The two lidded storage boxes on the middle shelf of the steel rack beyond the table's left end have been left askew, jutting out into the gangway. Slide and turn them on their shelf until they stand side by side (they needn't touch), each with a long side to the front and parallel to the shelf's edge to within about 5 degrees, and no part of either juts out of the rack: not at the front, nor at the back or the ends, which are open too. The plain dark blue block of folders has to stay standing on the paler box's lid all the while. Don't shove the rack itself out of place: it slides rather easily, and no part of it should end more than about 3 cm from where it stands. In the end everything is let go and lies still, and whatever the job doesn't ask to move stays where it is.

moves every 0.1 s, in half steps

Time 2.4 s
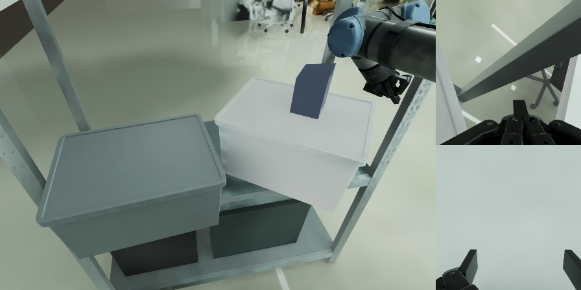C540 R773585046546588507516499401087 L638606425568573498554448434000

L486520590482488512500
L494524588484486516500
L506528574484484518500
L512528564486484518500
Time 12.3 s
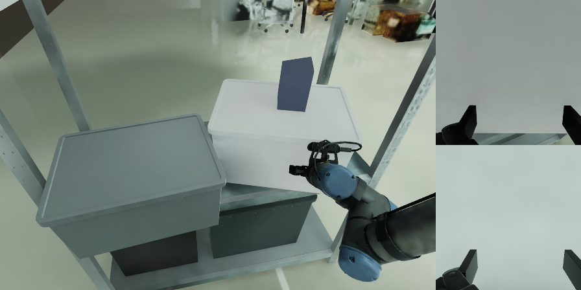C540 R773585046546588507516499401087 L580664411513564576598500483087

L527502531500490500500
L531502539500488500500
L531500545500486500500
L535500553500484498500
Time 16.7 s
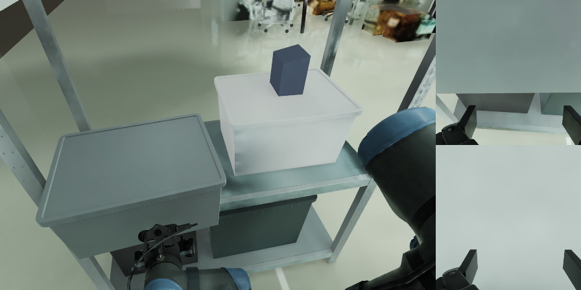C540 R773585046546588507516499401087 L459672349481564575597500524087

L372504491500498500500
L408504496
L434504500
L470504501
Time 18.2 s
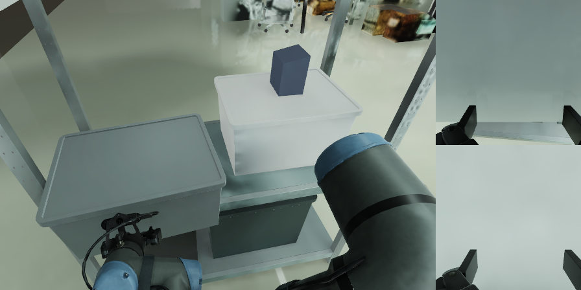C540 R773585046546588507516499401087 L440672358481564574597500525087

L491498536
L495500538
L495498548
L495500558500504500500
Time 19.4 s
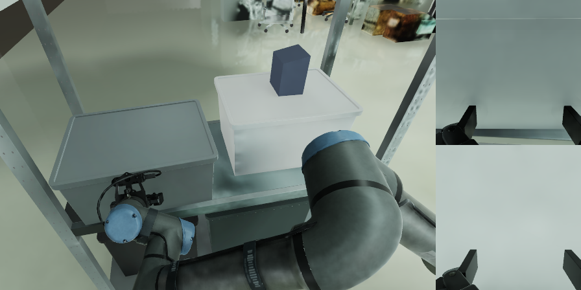C540 R773585046546588507516499401087 L437672391483564575598500522087

L498500576500504500500
L498500576
L498498576500504500500
L500500576500504500500
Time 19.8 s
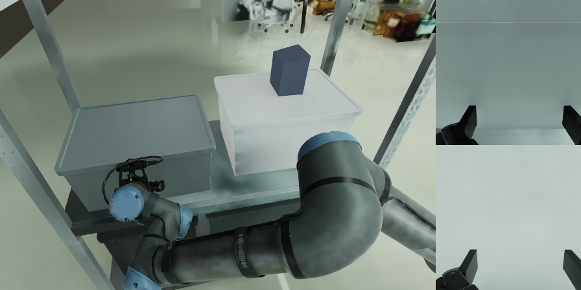C540 R773585046546588507516499401087 L436672403484564575598500521087

L500500566
L501500556
L501500530
L500500514
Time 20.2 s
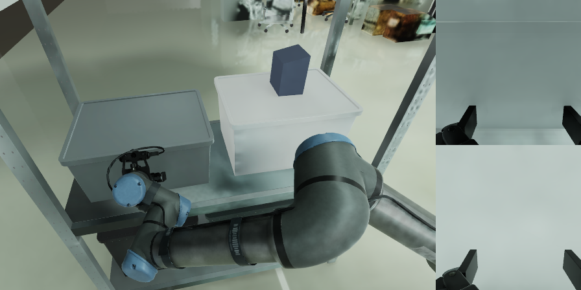C540 R773585046546588507516499401087 L436672412485565575598500519087

hold
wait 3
L508494484
L513492468
L526484429
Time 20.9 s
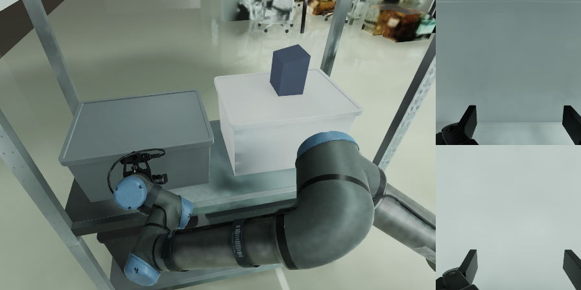C540 R773585046546588507516499401087 L438673410486565575598499519087

L532474405
L543470381
L543466375
L543470377
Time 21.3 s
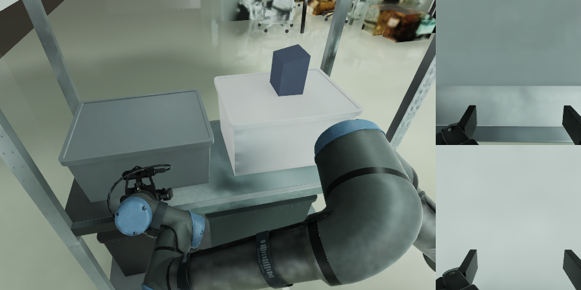C540 R773585046546588507516499401087 L446668389486565575598500519087

L541470383
L532478411
L522480433
L509490468
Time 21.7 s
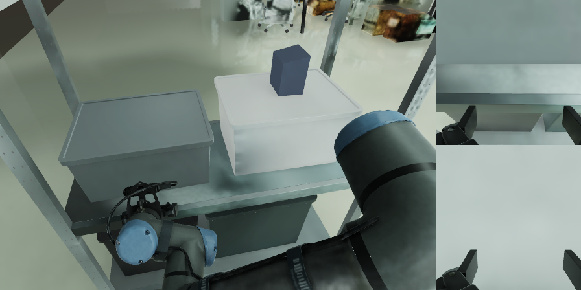C540 R773585046546588507516499401087 L451666375486565575598500519087

L504492484
L500496498
L500496498
hold
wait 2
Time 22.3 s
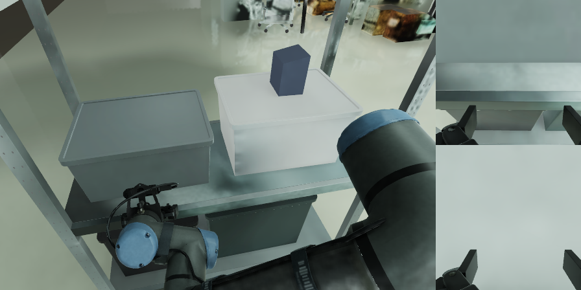C540 R773585046546588507516499401087 L451665373486564575598500519087

hold
hold
hold
hold
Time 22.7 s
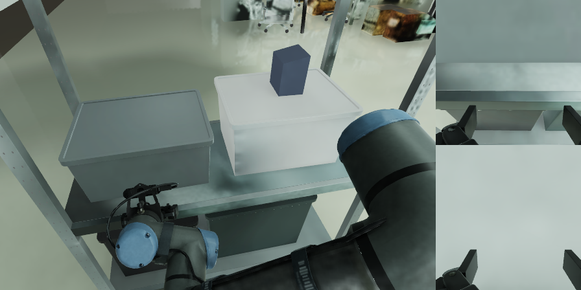C540 R773585046546588507516499401087 L451665373485564575598500519087

hold
hold
hold
hold
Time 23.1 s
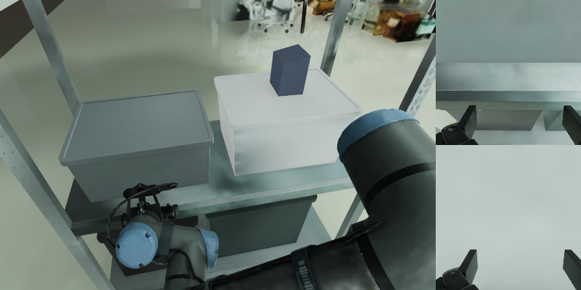C540 R773585046546588507516499401087 L451665373485564575598500519087

hold
hold
hold
hold
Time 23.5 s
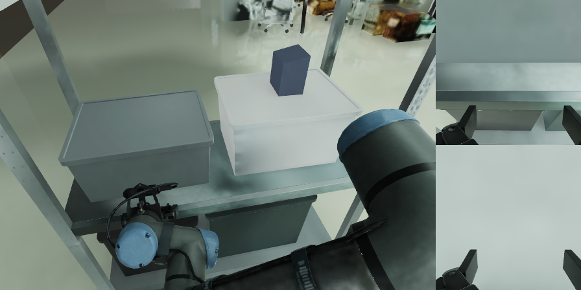C540 R773585046546588507516499401087 L451665373485564575598500519087

done
